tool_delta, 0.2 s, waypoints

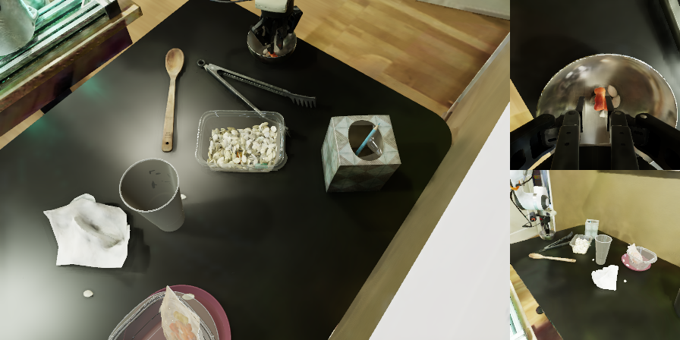R 50 690 700, 1 100 0, -85 0 -52, 25. Camera 723, 0 89 45, 100 0 0

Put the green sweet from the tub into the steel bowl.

R500501471500500500499
